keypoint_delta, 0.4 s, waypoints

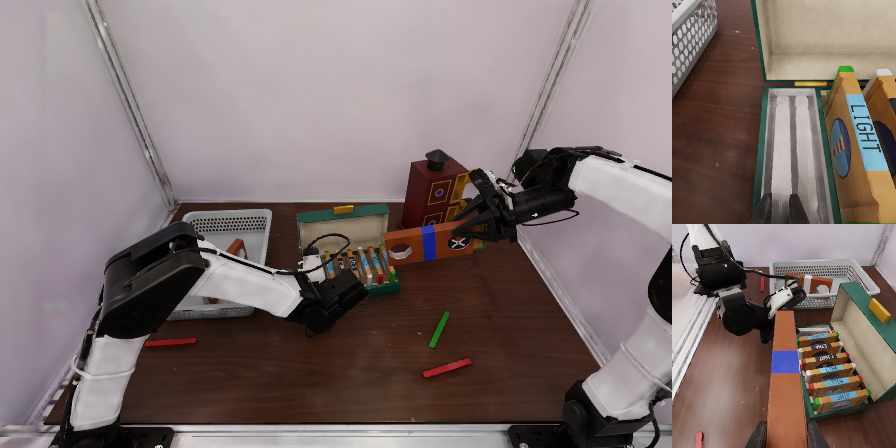R 235 397 474, -91 41 0, 0 0 100, 21. L -56 607 499, -15 53 83, 98 0 18, 12. Camera 659, 0 63 77, 100 0 0

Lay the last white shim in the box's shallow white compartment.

R500500499500501523500501481 L500499501514502501486502496
